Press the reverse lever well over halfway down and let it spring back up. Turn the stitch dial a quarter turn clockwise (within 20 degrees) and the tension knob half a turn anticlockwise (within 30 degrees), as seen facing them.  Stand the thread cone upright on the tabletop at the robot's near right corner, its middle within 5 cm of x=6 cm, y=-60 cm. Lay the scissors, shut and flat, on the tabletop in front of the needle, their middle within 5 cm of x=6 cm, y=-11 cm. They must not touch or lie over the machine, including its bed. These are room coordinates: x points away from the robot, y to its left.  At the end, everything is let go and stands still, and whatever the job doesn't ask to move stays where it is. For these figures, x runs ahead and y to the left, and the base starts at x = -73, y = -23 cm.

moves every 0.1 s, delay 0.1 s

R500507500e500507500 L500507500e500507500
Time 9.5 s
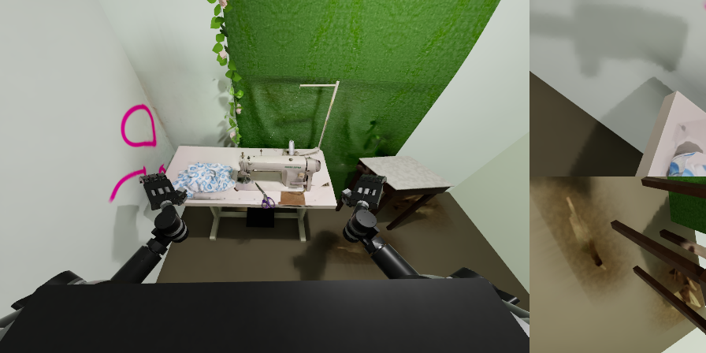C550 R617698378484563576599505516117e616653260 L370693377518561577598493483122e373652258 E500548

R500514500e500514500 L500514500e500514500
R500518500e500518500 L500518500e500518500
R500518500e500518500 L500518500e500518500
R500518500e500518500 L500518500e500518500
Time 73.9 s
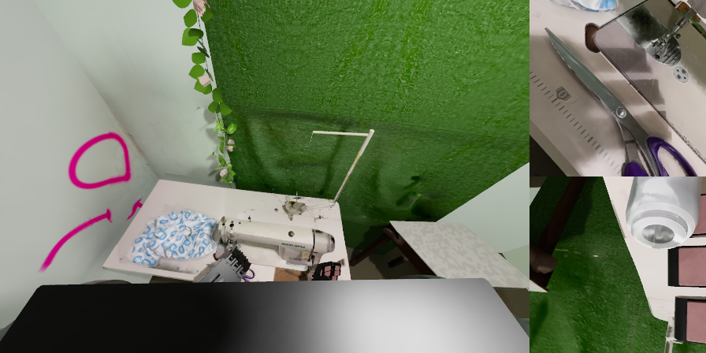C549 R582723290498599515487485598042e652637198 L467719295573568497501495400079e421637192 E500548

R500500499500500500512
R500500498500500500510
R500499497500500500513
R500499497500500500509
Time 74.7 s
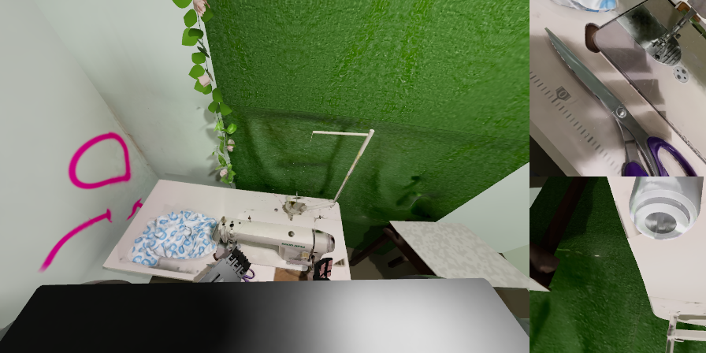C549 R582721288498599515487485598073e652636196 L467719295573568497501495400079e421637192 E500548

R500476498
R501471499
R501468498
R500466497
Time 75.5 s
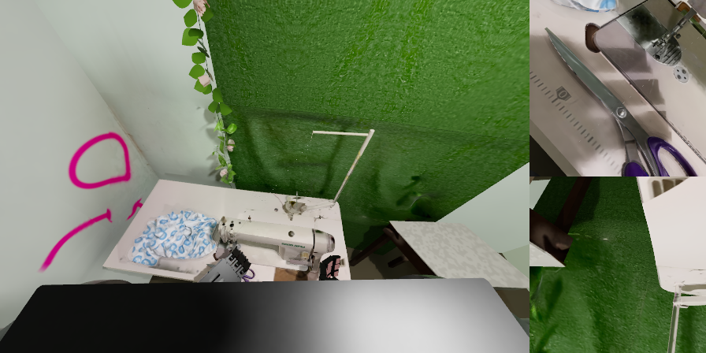C549 R582699283498599515487485598072e655626185 L467719295573568497501495400079e421637192 E500548

R499493467
R499495467
R498497475
R498498484
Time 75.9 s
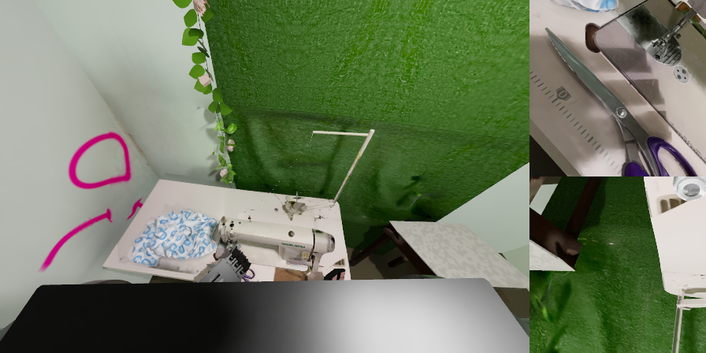C549 R582696270498599515487485598072e654618176 L467719296573568497501495400079e421637192 E500548

R499499493
hold
hold
hold
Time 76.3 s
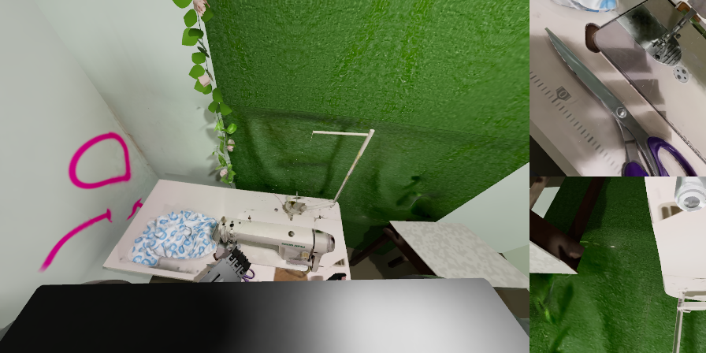C549 R581696267498599515487485598072e653615173 L467719295573568497501495400079e421637192 E500548

hold
hold
hold
hold
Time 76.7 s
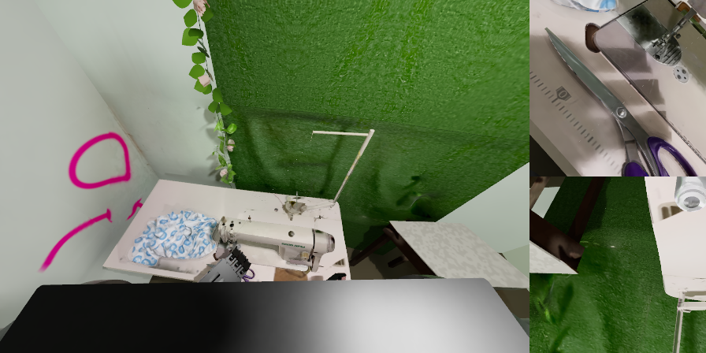C549 R581696267498599515487485598072e653615173 L467719295573568497501495400079e421637192 E500548

hold
hold
hold
hold
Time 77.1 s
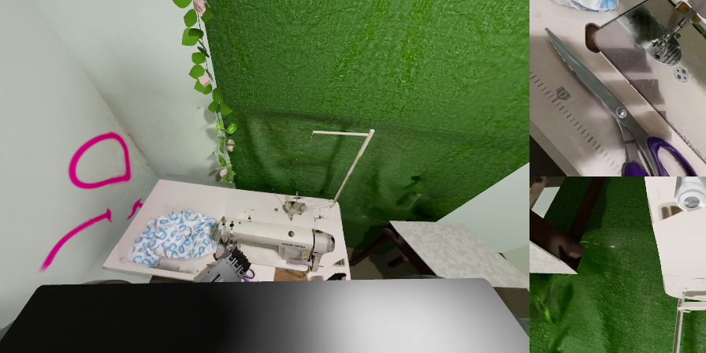C549 R581696267498599515487485598072e653615173 L467719295573568497501495400079e421637192 E500548

hold
hold
hold
hold
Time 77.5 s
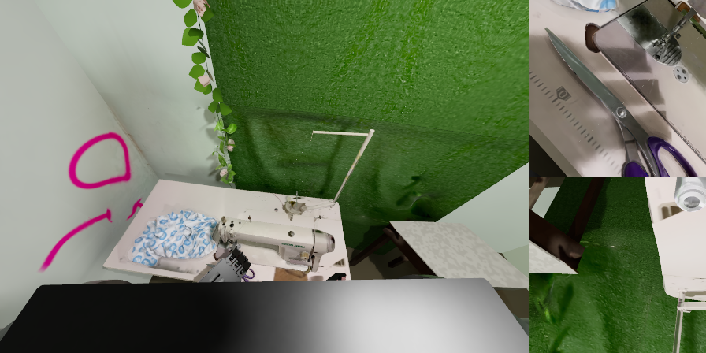C549 R581696267498599515487485598072e653615173 L467719295573568497501495400079e421637192 E500548

done
